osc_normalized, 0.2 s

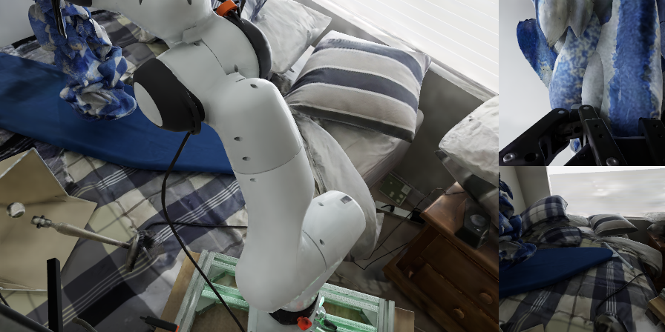R 485 756 753, 47 76 -44, -84 54 2, 31. Camera -264 14 1067, 56 17 -81, 27 -96 -1

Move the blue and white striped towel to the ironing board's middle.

[0.007, -0.004, -0.010, -0.002, 0.006, -0.002, 0.99]
